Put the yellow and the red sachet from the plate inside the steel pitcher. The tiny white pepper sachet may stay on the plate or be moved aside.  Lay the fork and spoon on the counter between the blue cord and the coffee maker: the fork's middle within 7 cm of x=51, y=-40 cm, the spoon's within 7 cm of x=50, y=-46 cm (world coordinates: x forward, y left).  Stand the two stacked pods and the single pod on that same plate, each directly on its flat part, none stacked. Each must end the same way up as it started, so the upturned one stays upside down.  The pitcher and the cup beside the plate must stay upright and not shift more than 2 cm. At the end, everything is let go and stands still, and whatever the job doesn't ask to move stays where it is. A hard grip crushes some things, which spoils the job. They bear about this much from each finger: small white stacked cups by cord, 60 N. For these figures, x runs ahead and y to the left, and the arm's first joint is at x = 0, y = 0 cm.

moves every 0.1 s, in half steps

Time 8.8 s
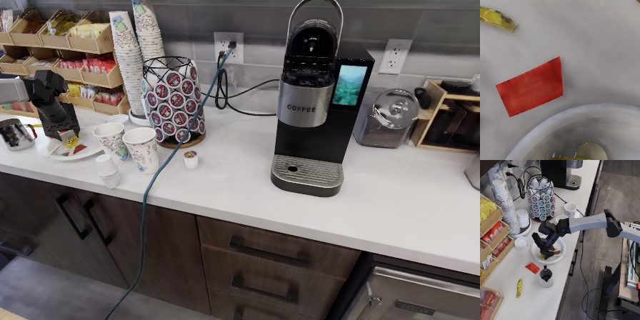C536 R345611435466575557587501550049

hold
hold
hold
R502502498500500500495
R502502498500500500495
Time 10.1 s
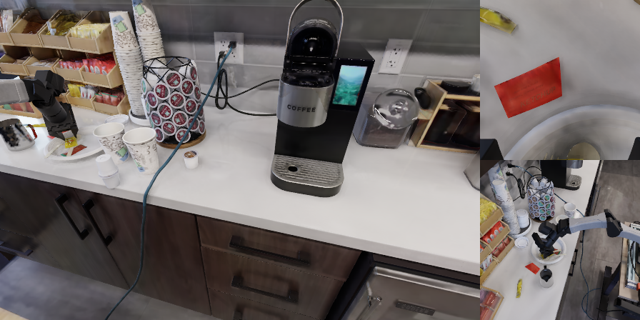C536 R345611435466574558587500550032

R500500498500500500495
R500498500500500500505
hold
hold
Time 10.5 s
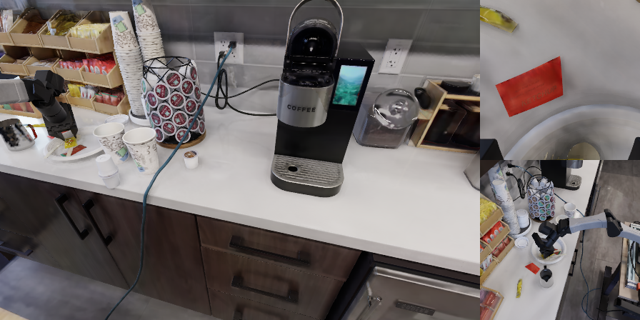C536 R345611435466574557587501550032

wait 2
R500466508506500500500
R500434512512500500500
R500406516520500500500
R502382524526500500500
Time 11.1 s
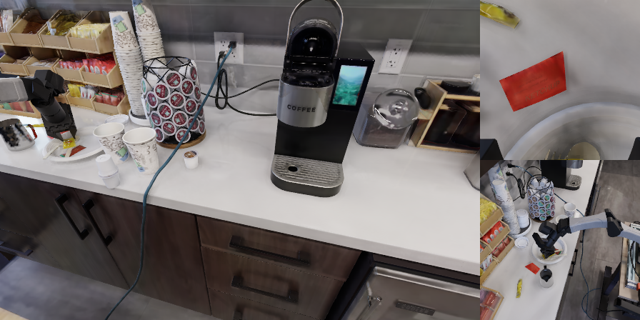C536 R344611433466576556586502550032

R498376520528500503500
R496374520528500503500
R492384512528500505500
R488396508530498505500
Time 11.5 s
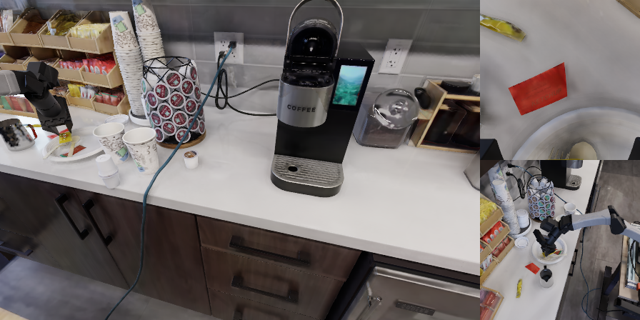C536 R344604432465573559587501550032

R484410498528498507500
R482418494526496508500
R478418490528496511500
R476416490530494511500
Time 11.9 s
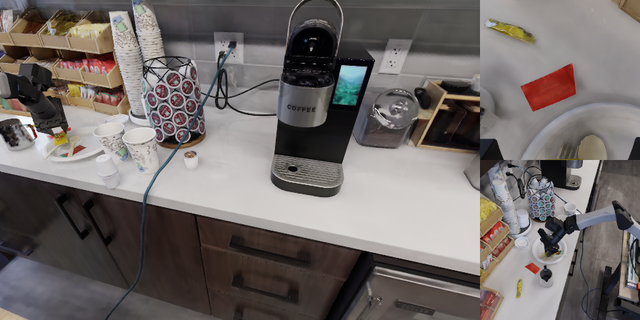C536 R343603428462568563586502550032

R474412486530494513500
R474410486532494513500
R470408481532494515500
R466408475532494515500
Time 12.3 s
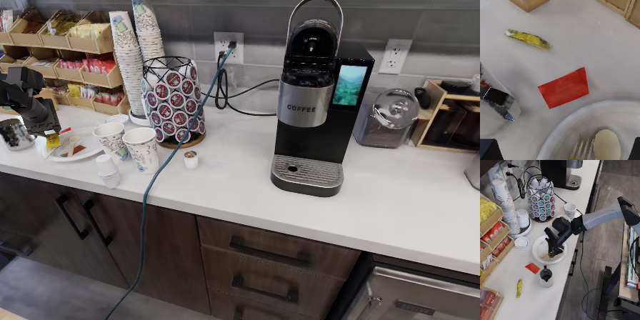C536 R340601423457560567586503552032

R460408477530496513500
R456410483526496510500
R458414493524496508500
R466418499524496506500
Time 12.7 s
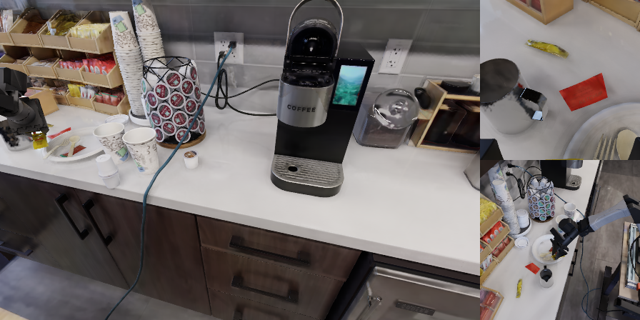C536 R334597418454555569585505553032

R474424504522498504500
R478426508520500504500
R476426510520500502500
R476426512522500502500
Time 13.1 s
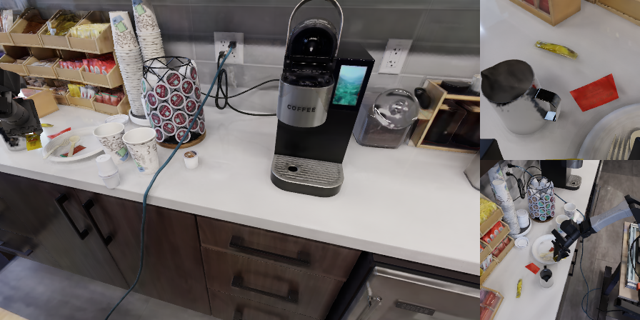C536 R331597415452554569584506554032

R478424512522500500500
R484426514522502500500
R492426516522502498500
R498428518522502498500
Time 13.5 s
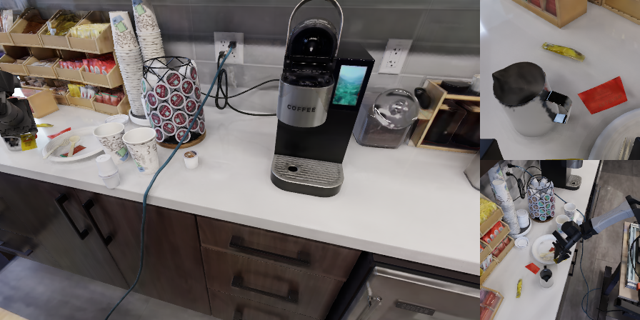C536 R328597415451554569584507554032

R500428520520502498500
R500430520520502498500
R500428520522502498500
R498434518520502500500
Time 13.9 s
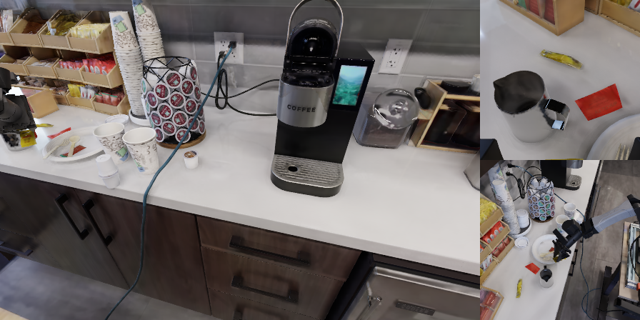C536 R328592416452551572584503554032

R498454514514500500500
R498484506
R500504504
R500506504
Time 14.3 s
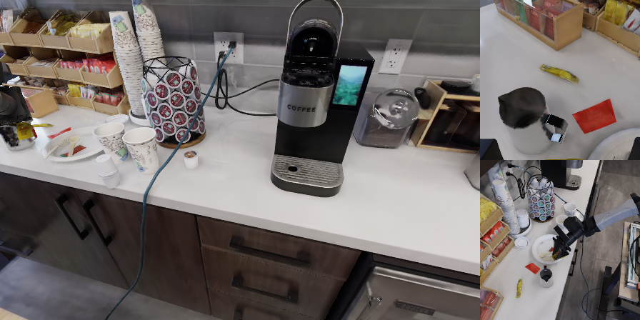C536 R328587417452547574584501554032

R500506504
R500506504
R500506504
R500506504
R500506504
R500506504
R500506504
R500504504
R488484512506504504500
R474464518514508508500
R460442523524514516500
